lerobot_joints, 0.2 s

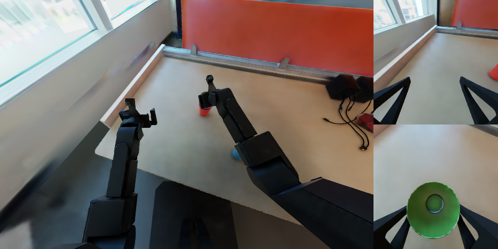R joints -24 5 24 -80 -13 -6 62, 648 -82 129, 59 19 -79, 30 -96 0, 77. L joints -5 -5 2 105 4 0 -33, 552 236 170, 92 2 -38, 2 -100 -1, 99. Torso joints 32. Base. Camera 217 23 612, 50 1 -86, -1 -100 -2
{"right_j1.pos": -23.7, "right_j2.pos": 4.8, "right_j3.pos": 23.7, "right_j4.pos": -80.4, "right_j5.pos": -12.8, "right_j6.pos": -5.6, "right_j7.pos": 62.1, "right_grip.pos": 77, "left_j1.pos": -4.6, "left_j2.pos": -4.7, "left_j3.pos": 1.8, "left_j4.pos": 105.2, "left_j5.pos": 4.3, "left_j6.pos": 0.3, "left_j7.pos": -33.2, "left_grip.pos": 99, "t1.pos": 32.2, "forward.pos": 0.0, "left.pos": 0.0, "turn_left.pos": 0.0}

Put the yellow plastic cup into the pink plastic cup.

{"right_j1.pos": -23.7, "right_j2.pos": 4.8, "right_j3.pos": 23.8, "right_j4.pos": -80.3, "right_j5.pos": -12.8, "right_j6.pos": -5.6, "right_j7.pos": 62.1, "right_grip.pos": 68, "left_j1.pos": -4.6, "left_j2.pos": -4.7, "left_j3.pos": 1.8, "left_j4.pos": 105.2, "left_j5.pos": 4.3, "left_j6.pos": 0.3, "left_j7.pos": -33.2, "left_grip.pos": 99, "t1.pos": 32.2, "forward.pos": -0.2, "left.pos": 0.0, "turn_left.pos": 0.0}
